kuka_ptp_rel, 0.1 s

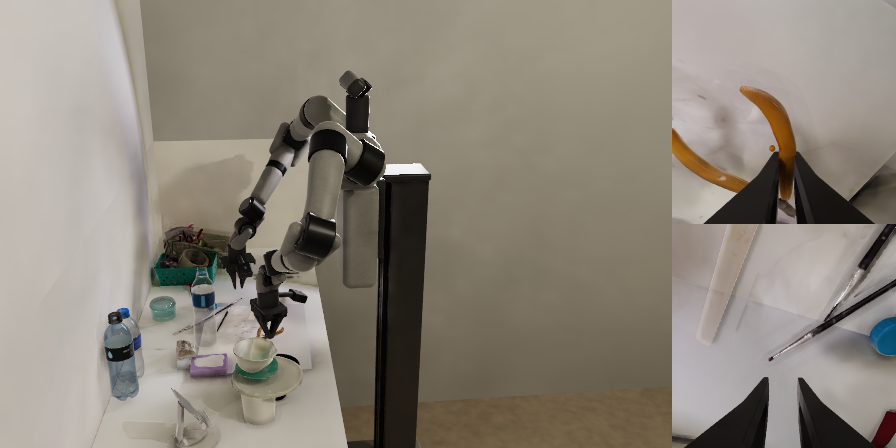R joints -40 61 -80 -108 -23 30 -46, 365 -230 58, 2 -3 -100, 96 27 1, 18. L joints -33 52 -86 -119 -61 9 -64, 273 77 52, -1 0 -100, -42 91 1, 9. Torso joints 707. Base. Camera 281 1641 935, -11 -93 -34, -99 12 0

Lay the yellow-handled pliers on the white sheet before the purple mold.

R: PTP_REL {A1 2.08, A2 -4.16, A3 3.34, A4 -0.06, A5 3.93, A6 8.82, A7 0.88}
R: GRIP(18.9)
L: PTP_REL {A1 0.28, A2 1.21, A3 -0.26, A4 1.28, A5 -0.61, A6 -0.64, A7 1.69}
L: GRIP(0.0)
SET_base({forward 0.0, left 0.0, turn_left 0.05})
